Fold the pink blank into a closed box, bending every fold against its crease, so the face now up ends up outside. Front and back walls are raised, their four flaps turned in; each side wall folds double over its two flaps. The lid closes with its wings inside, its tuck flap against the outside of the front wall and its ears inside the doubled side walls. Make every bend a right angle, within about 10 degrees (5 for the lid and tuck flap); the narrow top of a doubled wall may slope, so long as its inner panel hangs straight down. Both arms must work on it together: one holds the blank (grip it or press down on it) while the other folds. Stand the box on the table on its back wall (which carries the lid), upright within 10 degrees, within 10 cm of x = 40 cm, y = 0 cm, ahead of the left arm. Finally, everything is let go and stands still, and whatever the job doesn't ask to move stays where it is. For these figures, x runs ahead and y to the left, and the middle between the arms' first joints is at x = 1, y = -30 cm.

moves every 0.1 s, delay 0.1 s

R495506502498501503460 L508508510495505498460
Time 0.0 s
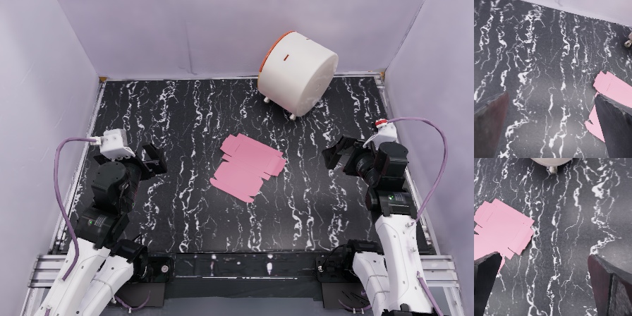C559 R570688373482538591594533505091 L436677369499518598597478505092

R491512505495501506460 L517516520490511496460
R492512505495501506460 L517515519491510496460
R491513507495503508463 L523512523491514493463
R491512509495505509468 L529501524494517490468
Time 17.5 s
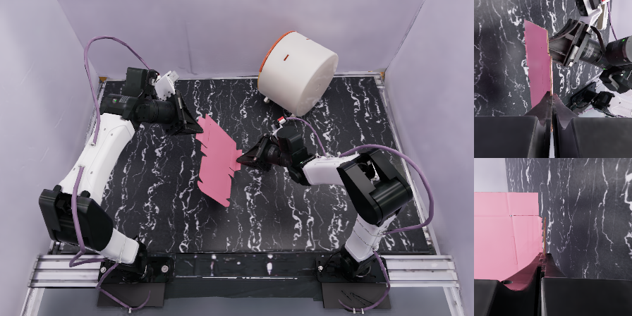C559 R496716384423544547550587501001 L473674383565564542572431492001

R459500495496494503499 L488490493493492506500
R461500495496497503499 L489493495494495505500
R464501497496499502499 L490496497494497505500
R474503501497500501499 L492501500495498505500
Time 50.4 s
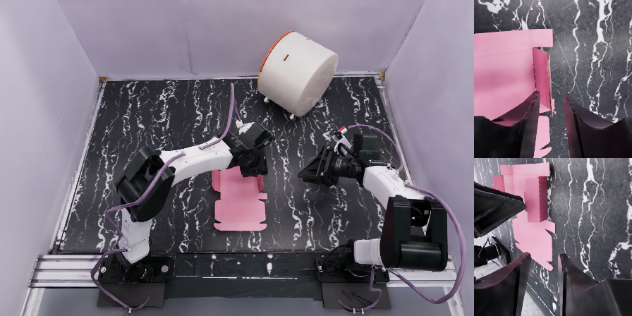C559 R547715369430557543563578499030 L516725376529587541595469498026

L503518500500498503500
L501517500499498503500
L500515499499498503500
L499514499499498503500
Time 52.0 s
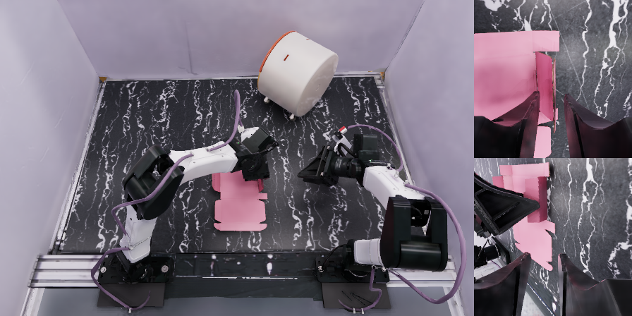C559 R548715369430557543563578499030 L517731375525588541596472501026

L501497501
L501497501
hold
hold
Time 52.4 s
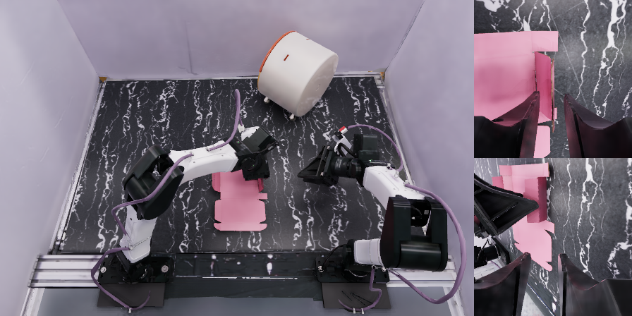C559 R548715369430557543563578499030 L517730376525588541596472501026

hold
L500499500501501499495
L500499500501501499495
L500500500500500499495
L500500500500500499495
L500500500500500499495
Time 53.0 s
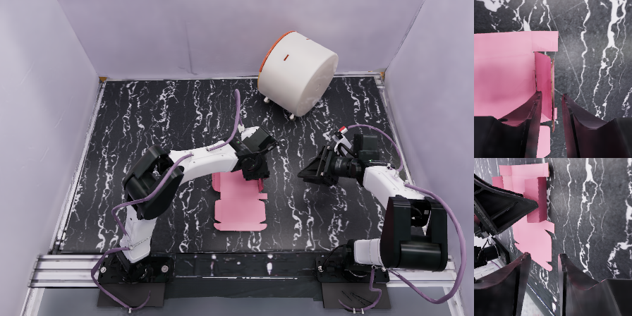C559 R548715369430557543563578499030 L517730376525588541596472501021

L501500500500500499495
L501500500500500499495
L501500500500500499495
L500500500500500499495
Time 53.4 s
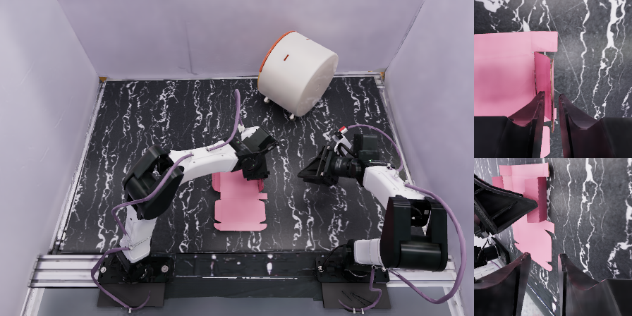C559 R548715369430557543563578499030 L517730376526587541596472501014

L500500499500501500495
L500500498500501500495
L500500499500500500495
L499500499500500500495
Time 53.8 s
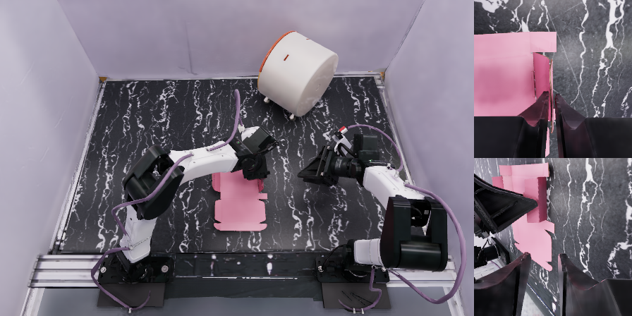C559 R548715369430557543563578499030 L517730376526587541596471500006

L499499500500500500495
hold
hold
hold
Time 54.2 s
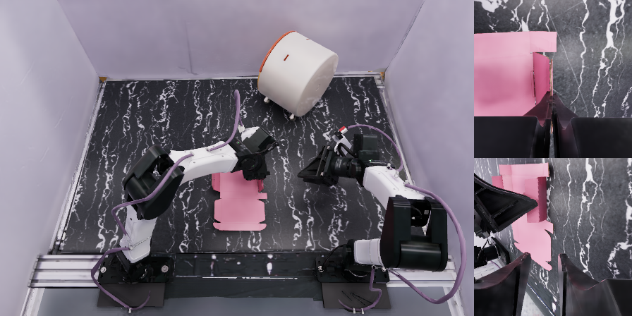C559 R548715369430557543563578499030 L517730375526587541596471500001

L499499499500500500508
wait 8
L499494500500500499490
L499488500500500497499
L497476500500500493499
L496467500500500489500
L492460501500500486500
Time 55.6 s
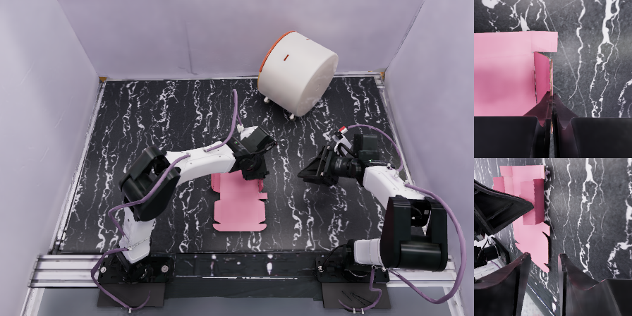C559 R548715369430557543563578499030 L517727375529586541595468500001

L491458503500500485500
L492459502500500485500
L494460502500501485500
L491460501500501486500
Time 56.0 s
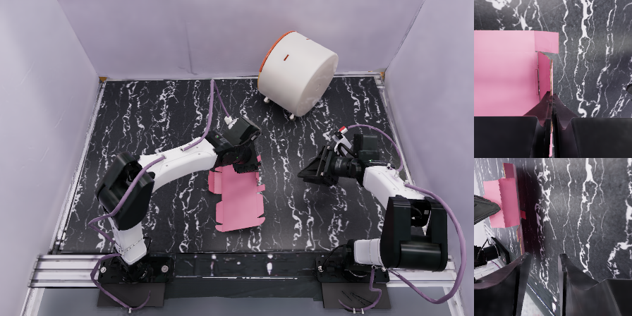C559 R548715369430557543563578499030 L512714375539582542590456501001

L487460501500501487500
L490471501499501490500
L487471499499502492500
L486472497498502492500
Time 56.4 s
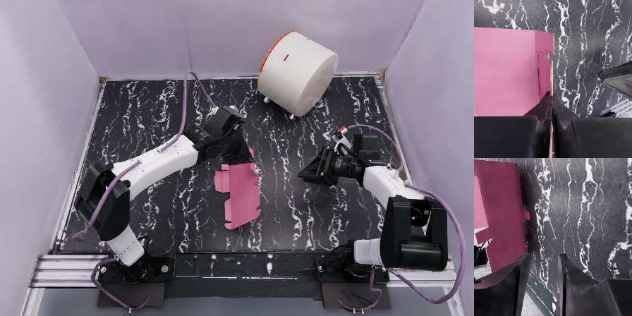C559 R548715369430557543563578499030 L508701376549575544583444501001

L488479497498503494500
R485499499500500502500 L483475498499502495500
R470497497500499503500 L479475498499503496500
R469497498500499503500 L482481498498503498500
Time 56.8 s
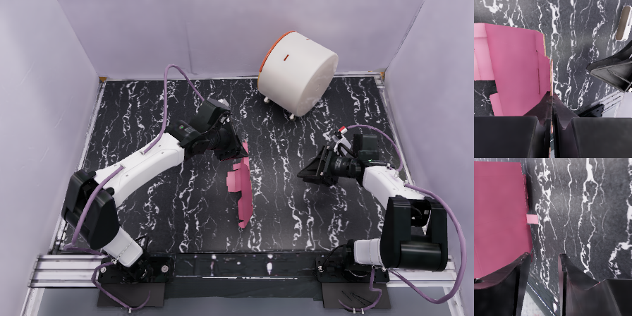C559 R546715369430557542563578499030 L503694376553573544580441502001

R465495500501501504500 L479476499499503497500
R465494505502504505500 L479470499500503496500
R470495505502504504500 L483470500500503496500
R465493505503503505500 L481468502502503496500
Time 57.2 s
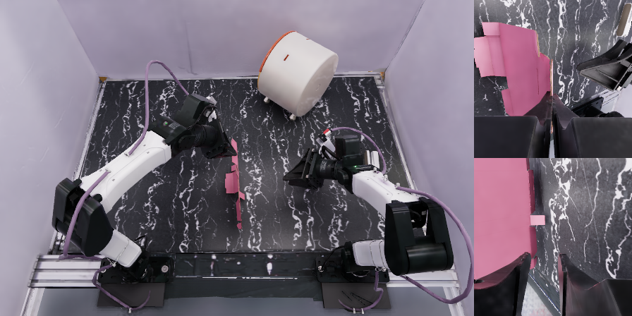C559 R534715366426556538560580499030 L495690375553573542580440504001

R464492508504504505500 L480470501502504497500
R470494508503505504500 L484478500501504498500
R466495506502504504500 L481477500501503498500
R464497507501505505500 L480476500501504498500
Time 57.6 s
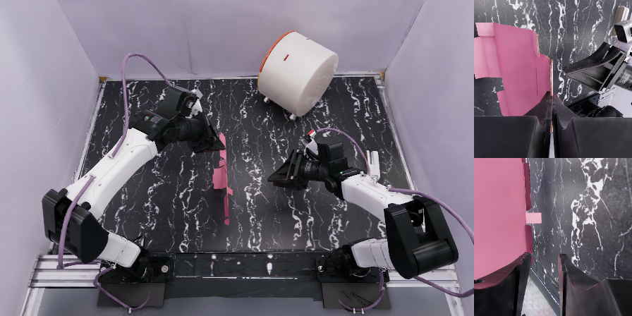C559 R523713365424552538557582501030 L487683375554572543579439504001

R470500508501505504500 L483478500501504498500
R467499506501504504500 L485479501502504498500
R470496509502505504500 L490484500502504498500
R469495509503504505500 L491487500501504498500
